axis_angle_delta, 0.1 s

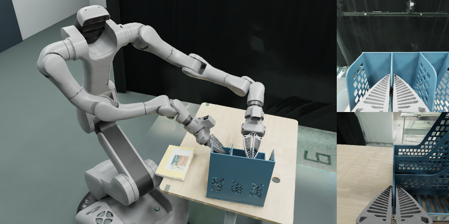R 337 366 74, 60 46 -65, 61 -79 0, 7. L 550 276 231, 55 -72 -43, -79 -61 0, 5. Base. Camera 1085 -620 1136, -63 53 -56, 64 77 0

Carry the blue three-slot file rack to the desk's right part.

right position: 0.2 0.2 -0.2; rotation: 0.38 -0.92 0.05 0.4; gripper: 0.0
left position: 0.1 0.4 -0.1; rotation: -0.24 -0.32 0.92 0.4; gripper: 0.0
base: 0.0 0.0 0.0
